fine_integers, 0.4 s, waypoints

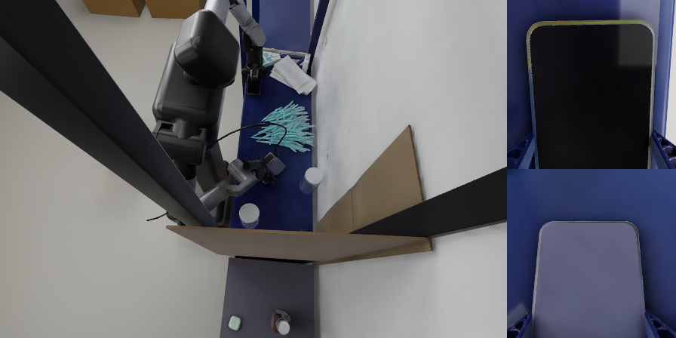R 283 -56 13, 46 48 -74, 73 -69 0, 78. L 152 497 14, 0 -26 -97, -100 -2 0, 81. Camera 235 -549 1176, -3 39 -92, 100 8 0
28330,-5604,1307,-24768,-10645,-9513,7777,15181,49745,1376,21038,-20574,2771,8092

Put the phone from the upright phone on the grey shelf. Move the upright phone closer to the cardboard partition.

28250,-5666,3518,-24775,-10591,-9481,3702,15444,49290,3730,21047,-20577,2782,4042
